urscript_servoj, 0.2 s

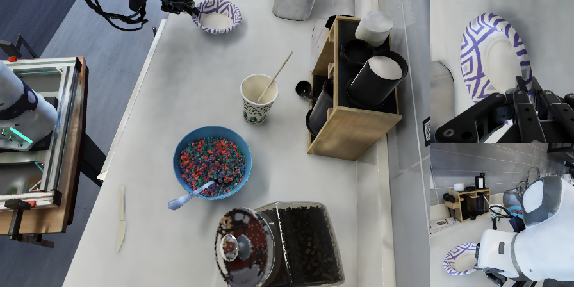R joints -1 16 41 -136 -97 136 40, 490 288 39, 70 -16 -70, -68 13 -72, 11. Camera 512 -469 651, 2 45 -90, 100 -7 -1
servoj([-0.0217, 0.2748, 0.7110, -2.3792, -1.6942, 2.3822, 0.7056])
rq_move(223)

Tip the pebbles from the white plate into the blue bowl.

servoj([0.0059, 0.3479, 0.6953, -2.3173, -1.7472, 2.3277, 0.7409])
rq_move(254)
